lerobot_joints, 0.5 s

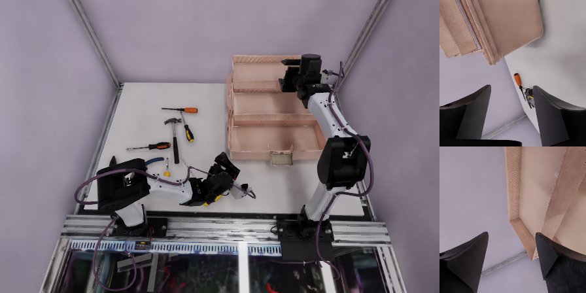R joints 5 102 90 -15 3 92, 541 -230 295, 90 3 -43, -43 0 -90, 66. L joints -72 95 36 22 -40 71, 241 5 104, 81 -39 -44, -33 31 -89, 61. Camera -205 -8 944, 52 2 -85, 3 -100 -1
{"right_j1.pos": 4.9, "right_j2.pos": 101.9, "right_j3.pos": 90.2, "right_j4.pos": -14.9, "right_j5.pos": 2.9, "right_j6.pos": 91.9, "right_grip.pos": 72, "left_j1.pos": -72.2, "left_j2.pos": 94.5, "left_j3.pos": 35.8, "left_j4.pos": 21.5, "left_j5.pos": -39.8, "left_j6.pos": 71.2, "left_grip.pos": 66}

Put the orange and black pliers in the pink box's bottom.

{"right_j1.pos": 5.1, "right_j2.pos": 99.7, "right_j3.pos": 89.2, "right_j4.pos": -22.9, "right_j5.pos": 3.2, "right_j6.pos": 92.0, "right_grip.pos": 71, "left_j1.pos": -72.4, "left_j2.pos": 87.3, "left_j3.pos": 35.6, "left_j4.pos": 22.4, "left_j5.pos": -40.3, "left_j6.pos": 71.1, "left_grip.pos": 65}
